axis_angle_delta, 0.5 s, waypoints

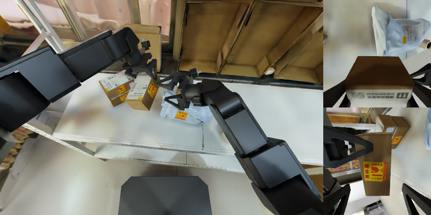R 525 14 231, 31 88 -37, -13 -35 -93, 83. L 606 77 212, -13 -39 -91, -31 -86 41, 73. Base. Camera 218 24 651, 50 0 -87, -1 -100 0

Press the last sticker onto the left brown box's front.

right position: -1.0 -7.4 1.2; rotation: -0.63 -0.14 -0.76 0.7; gripper: 8.4
left position: 2.7 3.8 1.2; rotation: 0.42 -0.32 -0.85 15.9; gripper: 5.5
base: 0.0 0.0 0.0
